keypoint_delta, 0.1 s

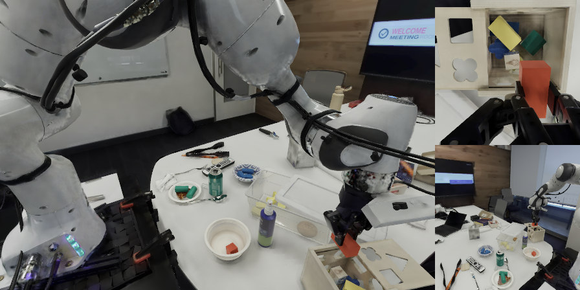R 305 445 354, 2 100 -4, -99 1 -16, 29. Camera 652, -1 46 89, 100 2 0

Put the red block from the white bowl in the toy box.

R506507503467501504524500513
